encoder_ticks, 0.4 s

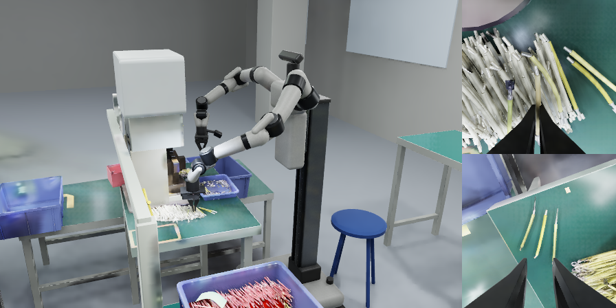R joints -36 80 -47 -111 -43 -44 -57, 357 -300 89, 0 -1 -100, 33 94 -1, 23. L joints -50 28 -55 -58 -24 6 -69, 535 230 25, -2 0 -100, -98 19 2, 3. Camera 881 1718 824, -30 -89 -34, -95 32 0
1636,2955,1509,789,1561,1545,1405,23,1478,2364,1418,1384,1776,2114,1263,3

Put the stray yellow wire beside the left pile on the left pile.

1636,2955,1509,789,1561,1545,1405,24,1474,2364,1421,1383,1774,2114,1262,24
